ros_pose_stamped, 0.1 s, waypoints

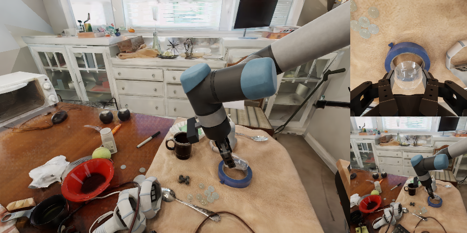R 481 54 82, -38 -20 -90, 46 -89 0, 47. Camera 437 448 451, 45 -73 -52, -85 -52 -1
pose: {position: {x: 0.4812, y: 0.0537, z: 0.0817}, orientation: {x: 0.947, y: 0.233, z: -0.214, w: 0.053}}
gripper: {position: 0.0469}

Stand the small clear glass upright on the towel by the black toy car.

pose: {position: {x: 0.4986, y: 0.0591, z: 0.0896}, orientation: {x: 0.967, y: 0.238, z: -0.089, w: 0.021}}
gripper: {position: 0.0068}
